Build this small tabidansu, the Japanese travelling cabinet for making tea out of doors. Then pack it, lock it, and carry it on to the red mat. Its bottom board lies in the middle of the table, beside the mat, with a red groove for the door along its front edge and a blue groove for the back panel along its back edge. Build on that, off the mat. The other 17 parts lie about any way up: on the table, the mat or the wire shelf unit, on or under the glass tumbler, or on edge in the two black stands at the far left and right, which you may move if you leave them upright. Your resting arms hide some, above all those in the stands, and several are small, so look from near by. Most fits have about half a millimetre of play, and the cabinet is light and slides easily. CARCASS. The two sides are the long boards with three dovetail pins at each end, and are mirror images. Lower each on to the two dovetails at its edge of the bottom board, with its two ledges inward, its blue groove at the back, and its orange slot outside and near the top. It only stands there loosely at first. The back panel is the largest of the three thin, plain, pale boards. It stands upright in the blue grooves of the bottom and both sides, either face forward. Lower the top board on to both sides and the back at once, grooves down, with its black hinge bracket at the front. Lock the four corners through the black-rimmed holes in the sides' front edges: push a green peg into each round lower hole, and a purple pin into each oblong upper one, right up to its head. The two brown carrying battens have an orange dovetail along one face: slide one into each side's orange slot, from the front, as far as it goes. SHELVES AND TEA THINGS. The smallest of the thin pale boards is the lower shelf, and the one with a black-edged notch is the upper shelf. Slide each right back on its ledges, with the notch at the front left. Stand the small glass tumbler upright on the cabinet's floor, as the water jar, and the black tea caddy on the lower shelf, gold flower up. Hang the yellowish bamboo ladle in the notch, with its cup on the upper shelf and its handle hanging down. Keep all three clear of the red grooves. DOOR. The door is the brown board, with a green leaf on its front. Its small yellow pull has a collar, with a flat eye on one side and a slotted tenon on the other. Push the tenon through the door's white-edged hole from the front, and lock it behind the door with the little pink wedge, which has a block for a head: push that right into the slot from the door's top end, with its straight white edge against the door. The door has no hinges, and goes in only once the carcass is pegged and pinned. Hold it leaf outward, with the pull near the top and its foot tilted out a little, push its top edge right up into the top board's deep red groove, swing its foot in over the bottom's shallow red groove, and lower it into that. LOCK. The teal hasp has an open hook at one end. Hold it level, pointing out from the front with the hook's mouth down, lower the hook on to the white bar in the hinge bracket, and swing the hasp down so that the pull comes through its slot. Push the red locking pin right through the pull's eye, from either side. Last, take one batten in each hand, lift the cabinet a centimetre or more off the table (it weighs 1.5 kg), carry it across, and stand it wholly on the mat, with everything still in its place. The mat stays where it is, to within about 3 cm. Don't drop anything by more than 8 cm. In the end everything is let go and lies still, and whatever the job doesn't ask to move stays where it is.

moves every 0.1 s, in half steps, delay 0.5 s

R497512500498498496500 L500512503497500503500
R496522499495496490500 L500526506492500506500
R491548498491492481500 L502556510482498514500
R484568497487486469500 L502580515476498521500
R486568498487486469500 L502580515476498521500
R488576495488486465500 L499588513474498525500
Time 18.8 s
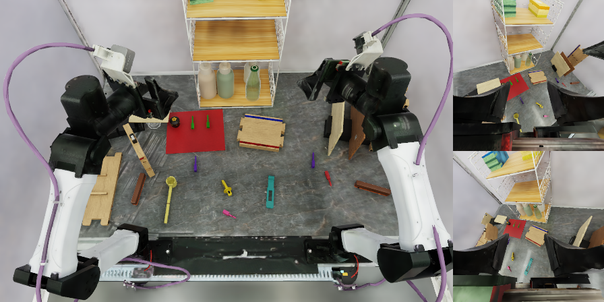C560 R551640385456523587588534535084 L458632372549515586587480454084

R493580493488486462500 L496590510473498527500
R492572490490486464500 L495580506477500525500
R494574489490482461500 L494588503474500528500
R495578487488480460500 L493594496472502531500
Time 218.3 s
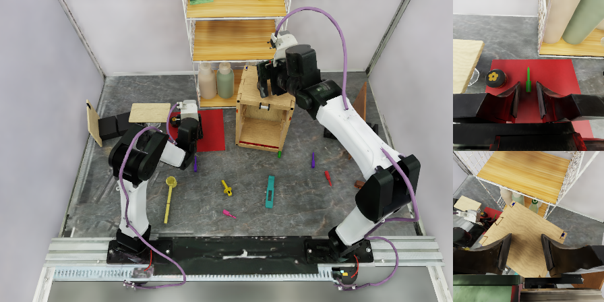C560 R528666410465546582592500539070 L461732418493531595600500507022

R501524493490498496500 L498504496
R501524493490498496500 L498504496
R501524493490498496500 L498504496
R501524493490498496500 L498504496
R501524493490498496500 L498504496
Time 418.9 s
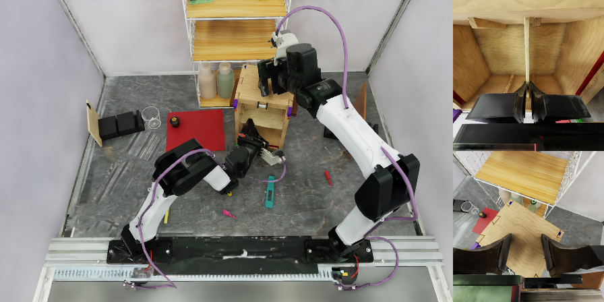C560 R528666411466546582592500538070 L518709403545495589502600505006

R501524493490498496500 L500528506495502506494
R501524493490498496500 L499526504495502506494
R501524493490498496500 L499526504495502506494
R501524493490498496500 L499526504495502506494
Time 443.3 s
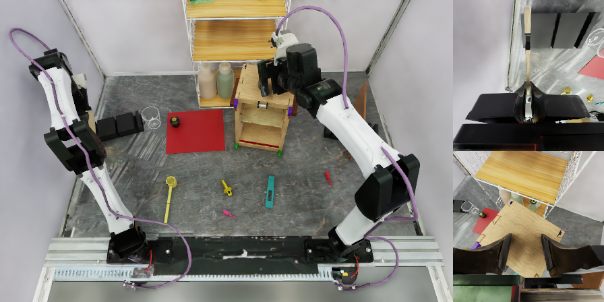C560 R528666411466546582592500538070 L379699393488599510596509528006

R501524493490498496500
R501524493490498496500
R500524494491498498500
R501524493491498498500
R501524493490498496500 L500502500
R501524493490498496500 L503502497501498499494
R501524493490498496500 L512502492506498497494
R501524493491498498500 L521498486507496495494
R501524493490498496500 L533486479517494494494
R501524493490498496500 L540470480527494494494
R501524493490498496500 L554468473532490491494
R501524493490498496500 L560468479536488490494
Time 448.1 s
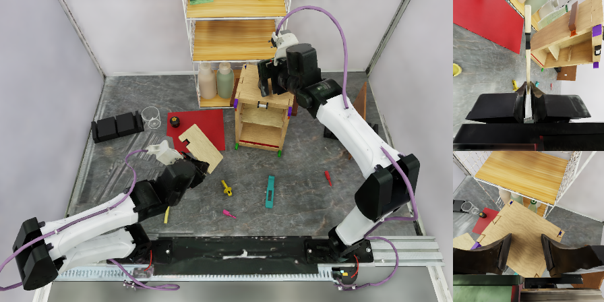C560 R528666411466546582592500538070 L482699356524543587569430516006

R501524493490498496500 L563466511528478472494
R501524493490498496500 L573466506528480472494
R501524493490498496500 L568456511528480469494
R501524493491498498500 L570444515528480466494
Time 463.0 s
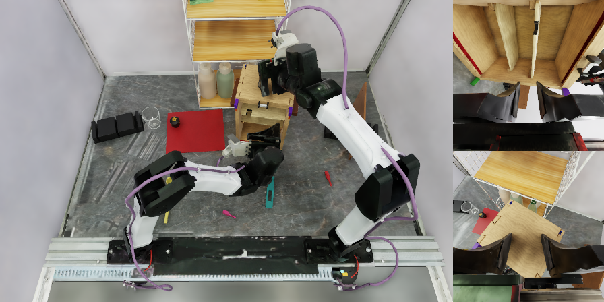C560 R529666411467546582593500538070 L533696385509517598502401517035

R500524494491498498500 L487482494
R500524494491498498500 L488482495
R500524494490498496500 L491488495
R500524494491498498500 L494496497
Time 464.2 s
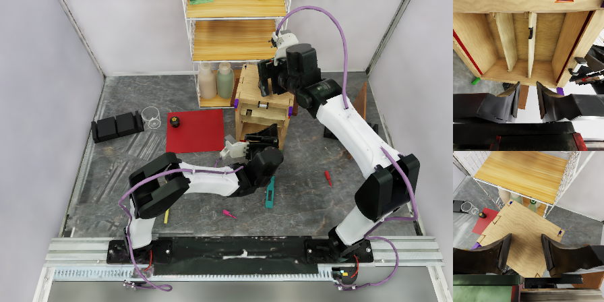C560 R529666411467546582593500538070 L531693383507516598502401516035

R500524494491498498500
R500524494490498496500
R500524494490498496500 L494506500500500503526
R500524494491498498500 L486508498502500504526
R500524494491498498500 L462514495501496511518
R500524494491498498500 L440512494504494517500
R500524494491498498500 L420504495505492521500
R500524494490498496500 L409494499508488521500
R500524494491498498500 L414488503508488521500
R500524494490498496500 L409494512510486525500
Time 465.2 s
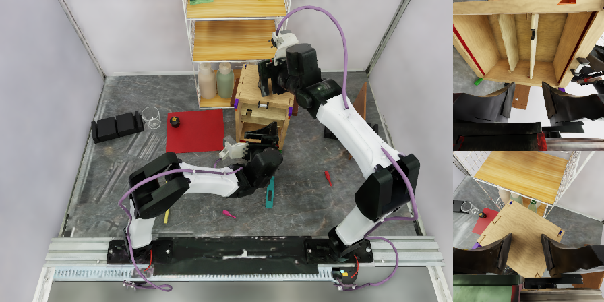C560 R529666411467546582593500538070 L529696382506518598505402518061

R500524494490498496500 L403502517509484529500
R500524494491498498500 L407504519509484529500
R500524494491498498500 L409506523506484532500
R500524494490498496500 L409504526507484534500
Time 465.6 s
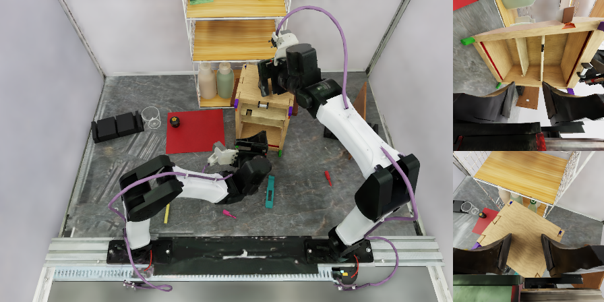C560 R529666411467546582593500538070 L518701379503519598517403518061

R500524494491498498500 L421502525506484529500
R500524494491498498500 L419506529504484534500
R500524494491498498500 L419508532503482535500
R500524494491498498500 L431506529503484532500
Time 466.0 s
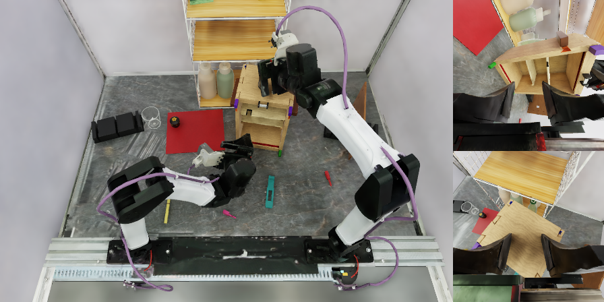C560 R529666411467546582593500538070 L505705380494517598531407518061

R500524494491498498500 L425510532500484535500
R500524494490498496500 L424516533499484540500
R500524494490498496500 L435518527499486534500
R500524494491498498500 L431526529495484538500
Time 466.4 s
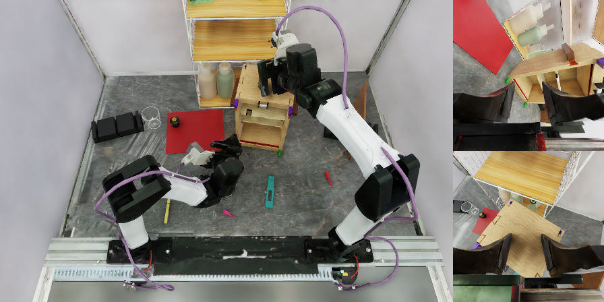C560 R529666411467546582593500538070 L494708382486515598545413520061

R500524494491498498500 L426530528492484541500
R500524494491498498500 L437524524495486533500
R500524494490498496500 L428528526492484539500
R500524494490498496500 L426528525491484540500
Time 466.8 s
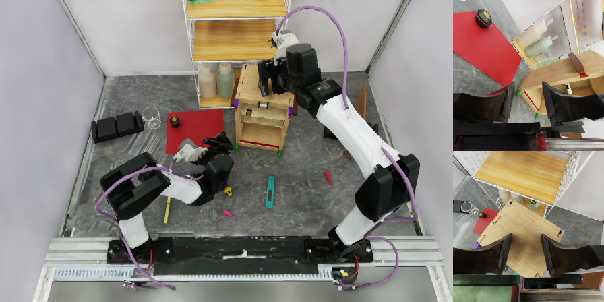C560 R529666411467546582593500538070 L483710387476512596557421524061

R500524494491498498500 L439520520492486533500
R500524494491498498500 L430524520490484537500
R500524494490498496500 L429524522488482540500
R500524494490498496500 L421532528485480546500
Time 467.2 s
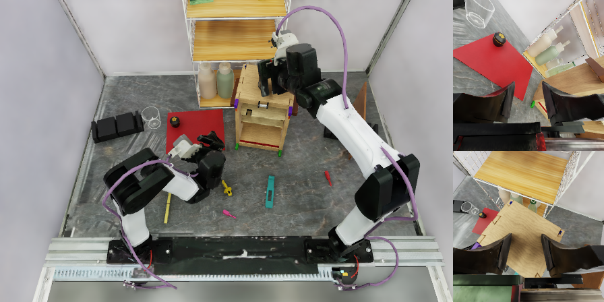C560 R529666411467546582593500538070 L475714390468511594567432531061

R500524494491498498500 L417532532481478548500
R500524494491498498500 L431526540481478548500
R500524494490498496500 L447518546481478545500
R500524494490498496500 L470506543489484533500
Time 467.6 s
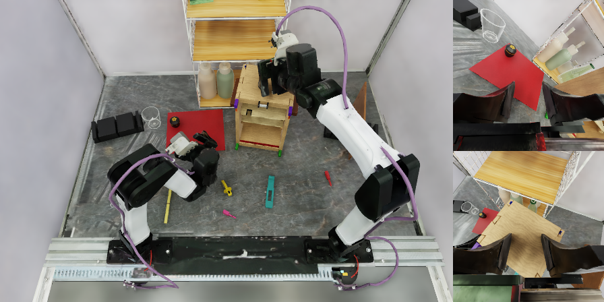C560 R529666411467546582593500538070 L466718393461510591575446538061

R500524494491498498500 L476504541487484529500
R500524494491498498500 L481504536489486527500
R500524494490498496500 L481506539488484525500
R500524494490498496500 L480510531488488522500
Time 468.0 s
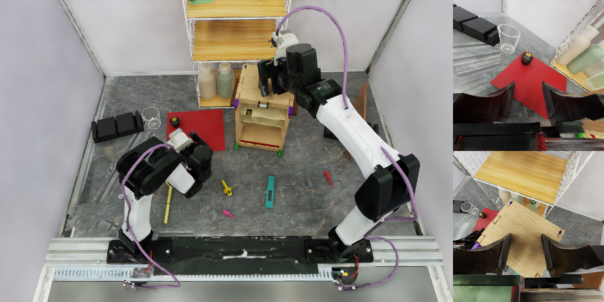C560 R529666411467546582593500538070 L455724397449509586581470551061

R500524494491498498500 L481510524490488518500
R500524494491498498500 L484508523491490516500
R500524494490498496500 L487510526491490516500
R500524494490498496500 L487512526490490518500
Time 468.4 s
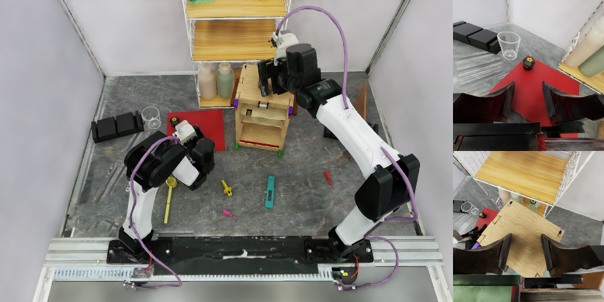C560 R529666411467546582593500538070 L454725402444507582581483557061

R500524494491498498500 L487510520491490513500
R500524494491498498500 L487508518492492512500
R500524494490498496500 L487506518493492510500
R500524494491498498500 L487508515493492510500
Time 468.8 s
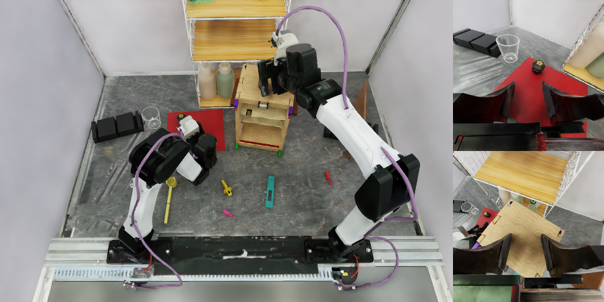C560 R529666411467546582593500538070 L453726405440505580580490560061

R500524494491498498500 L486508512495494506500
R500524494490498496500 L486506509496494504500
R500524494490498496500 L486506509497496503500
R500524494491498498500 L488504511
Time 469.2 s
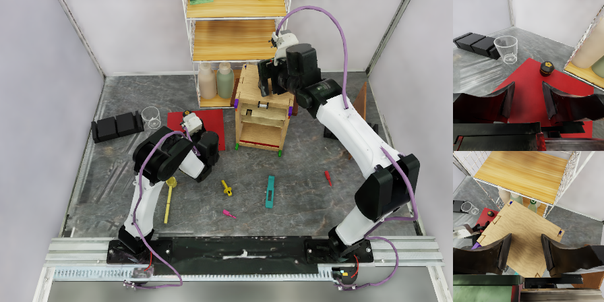C560 R529666411467546582593500538070 L453727407438505579579496562061

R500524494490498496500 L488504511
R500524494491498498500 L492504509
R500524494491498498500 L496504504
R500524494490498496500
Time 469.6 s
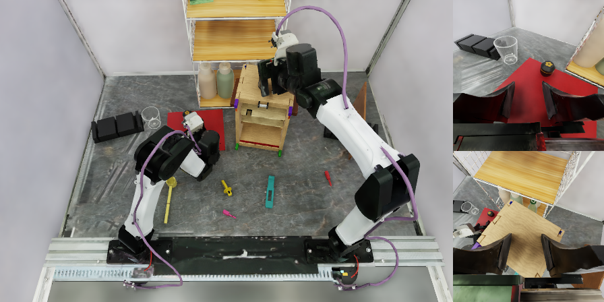C560 R529666411467546582593500538070 L453727407438505578578498563061

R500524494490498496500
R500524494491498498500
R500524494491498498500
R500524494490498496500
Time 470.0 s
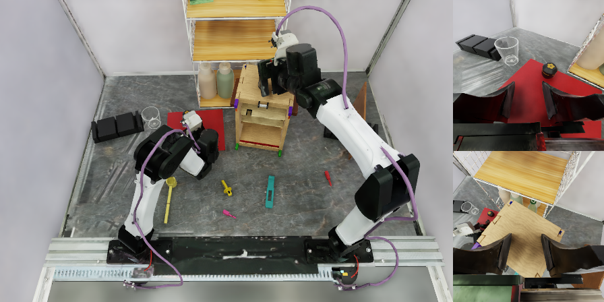C560 R529666411467546582593500538070 L451728409436505577577499564061

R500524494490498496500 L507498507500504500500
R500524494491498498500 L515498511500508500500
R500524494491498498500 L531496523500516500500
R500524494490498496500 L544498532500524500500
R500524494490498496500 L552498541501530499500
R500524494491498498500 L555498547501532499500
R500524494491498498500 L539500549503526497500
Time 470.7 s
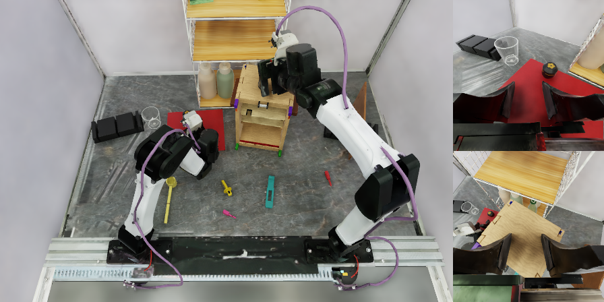C560 R529666411467546582593500538070 L452728409436505577577500564061

R500524494490498496500 L522502550504522498500
R500524494490498496500 L509502538503514497500
R500524494491498498500 L500502533503510497500
R500524494491498498500 L500498530503510497500
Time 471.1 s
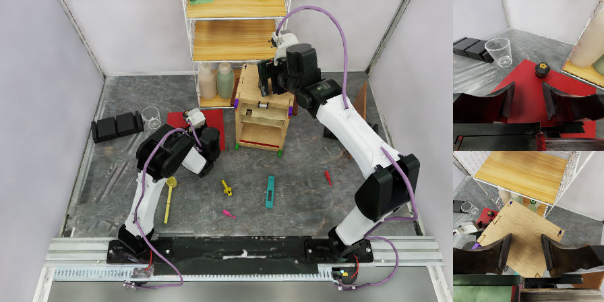C560 R529666411467546582593500538070 L456728413443505582582501557061

R500524494490498496500 L504498528504510498500
R500524494490498496500 L501502525501508499500
R500524494491498498500 L501502523501508499500
R500524494491498498500 L503498524503508497500
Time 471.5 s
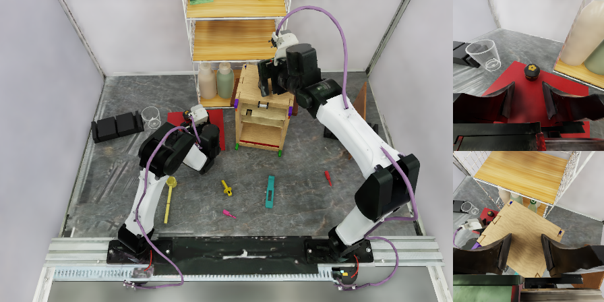C560 R529666411467546582593500538070 L457730419447505585585501553061

R500524494490498496500 L502498521503506497500
R500524494490498496500 L502502518501506499500
R500524494491498498500 L502504518501506499500
R500524494491498498500 L505502513501508499500
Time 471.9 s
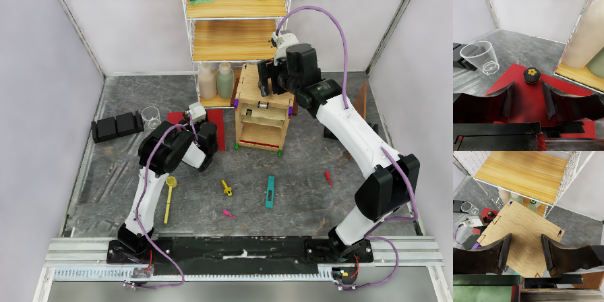C560 R529666411467546582593500538070 L456730422448505585585501552061

R500524494491498498500 L506500511501508499500
R500524494490498496500 L507496507501506499500
R500524494490498496500 L509496505501506499500
R500524494491498498500 L507496507501506499500
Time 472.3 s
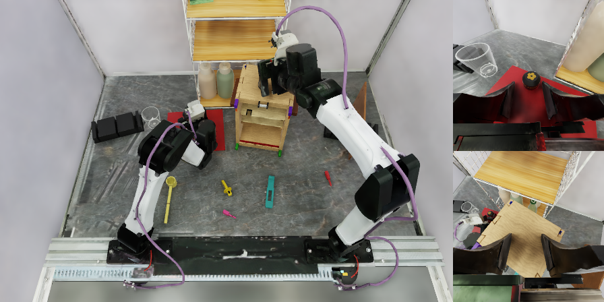C560 R529666411467546582593500538070 L455730424448505585585500552061

R500524494490498496500 L507496507501506499500
R500524494490498496500 L506496505
R500524494491498498500 L504496504
R500524494490498496500 L503496503
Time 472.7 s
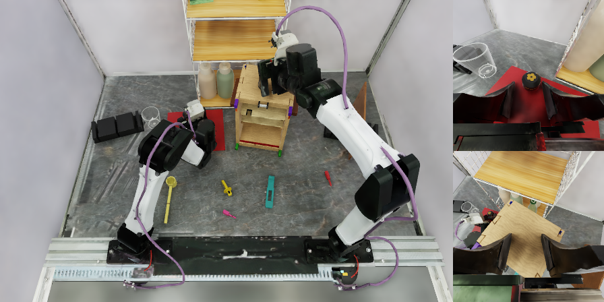C560 R529666411467546582593500538070 L455731425448505585585500552061

R500524494491498498500 L501496501
R500524494490498496500 L500496500
R500524494490498496500 L500496500
R500524494490498496500 L500496500
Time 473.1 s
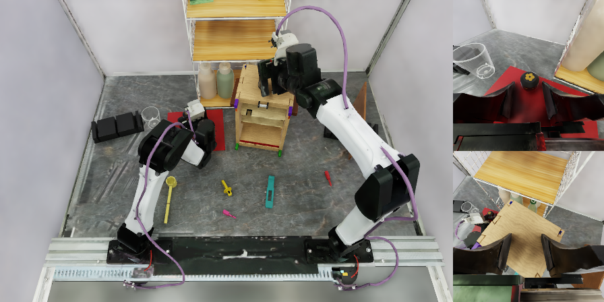C560 R529666411467546582593500538070 L455731425450505587587500550061

R500524494491498498500 L500496500
R500524494491498498500
R500524494490498496500 L500496500
R500524494490498496500
R500524494491498498500
R500524494491498498500 L500496500503500500460
R500524494490498496500 L500496500503500500460
R500524494490498496500 L500498500501500499460
R500524494490498496500 L500500500500500500463
R500524494491498498500 L500502500500500500463
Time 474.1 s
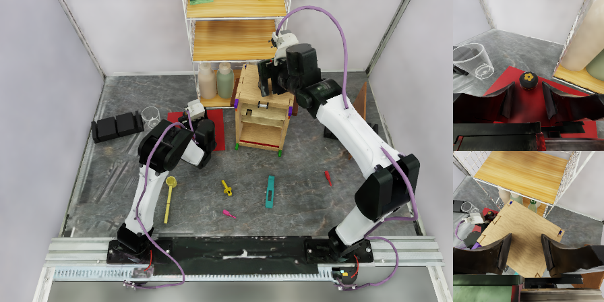C560 R529666411467546582593500538070 L456731425451505587587500549061

R500524494491498498500 L500500500500500500463
R500524494491498498500
R500524494490498496500
R500524494491498498500
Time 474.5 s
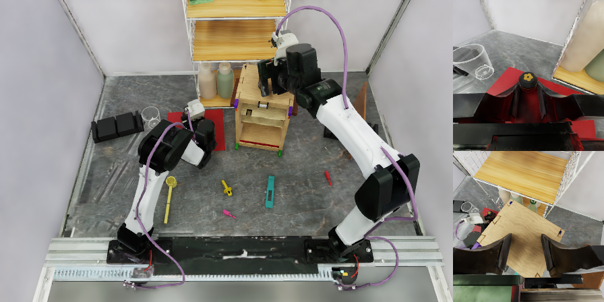C560 R529666411467546582593500538070 L456730426451504587587499549037

R500524494491498498500
R500524494490498496500
R500524494490498496500
R500524494491498498500
R500524494491498498500
R500524494491498498500
R500524494490498496500
R500524494490498496500
R500524494491498498500
R500524494491498498500
R500524494491498498500 L501496499
R500524494490498496500 L501490496
R500524494490498496500 L509476487
R500524494491498498500 L517464478499502499490
R500524494491498498500 L535452459497506497490
R500524494490498496500 L547444440496506496490
R500524494490498496500 L548454444497506494490
R500524494491498498500 L552470437495508493490
R500524494491498498500 L546486431493506496490
R500524494490498496500 L547492418490508496490
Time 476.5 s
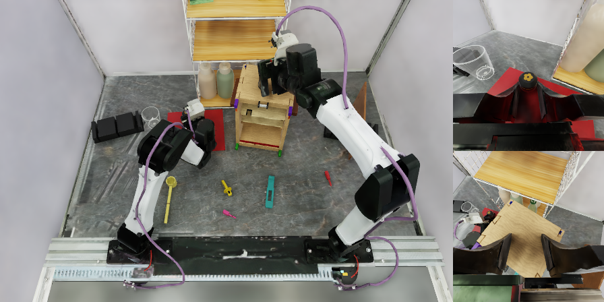C560 R529666411467546582593500538070 L456728425451505587587500549037

R500524494490498496500 L558484415494510495490
R500524494491498498500 L558478415495512493490
R500524494491498498500 L554480417497510494490
R500524494490498496500 L532490438497506497490
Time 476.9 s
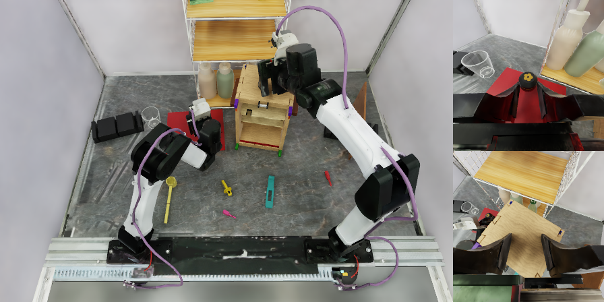C560 R529666411467546582593500538070 L465721417457506590590497543037

R500524494490498496500 L532492438497506500490
R500524494490498496500 L535492435499510501490
R500524494490498496500 L546484426500514500490
R500524494491498498500 L538484437501512499490
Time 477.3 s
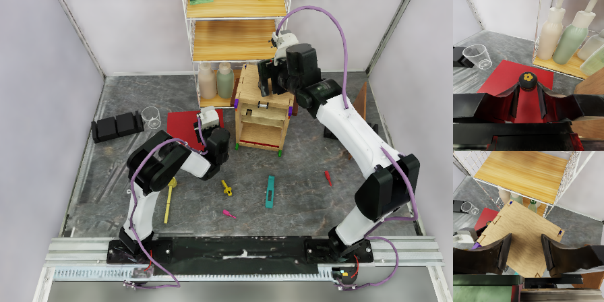C560 R529666411467546582593500538070 L476717406466509594594494535037

R500524494491498498500 L541478446503514500490
R500524494490498496500 L543478450504516501490
R500524494490498496500 L554474444509520502490
R500524494491498498500 L571468443511526502490
